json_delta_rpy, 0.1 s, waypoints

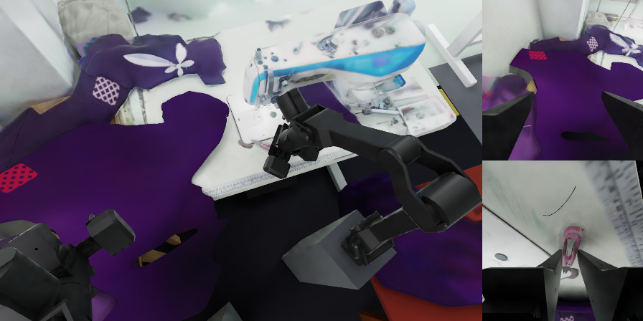R 340 -234 20, 37 14 -92, -51 85 -7, 17. L 351 229 277, 77 -1 -63, -1 -100 0, 86. Camera 135 42 755, 29 -23 -93, -62 -79 0

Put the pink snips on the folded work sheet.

{"right": {"position": {"x": -0.2, "y": -0.1, "z": 2.4}, "rotation": {"roll": -0.4, "pitch": 0.0, "yaw": 0.1}, "grip": 0.13}, "left": {"position": {"x": 0.0, "y": -0.2, "z": 0.3}, "rotation": {"roll": 0.0, "pitch": 0.0, "yaw": -0.1}}}
